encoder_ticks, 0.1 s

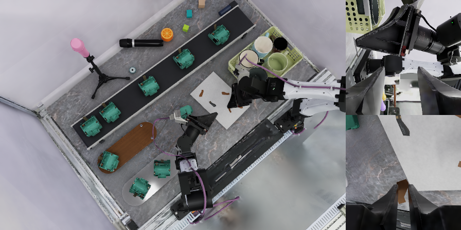R joints 38 73 42 -25 -1 64, 219 -84 99, 42 37 -83, -32 -79 -52, 13. L joints -28 92 18 73 42 -89, 224 23 171, 34 -94 -2, 2 -2 100, 38. Camera 138 300 1402, 15 -12 -98, -62 -78 0
2483,2884,2532,1762,2033,2781,13,1725,3099,2251,2874,2524,1030,38

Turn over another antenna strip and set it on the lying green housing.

2406,2835,2454,1925,1857,2738,11,1722,3097,2249,2883,2518,1028,38
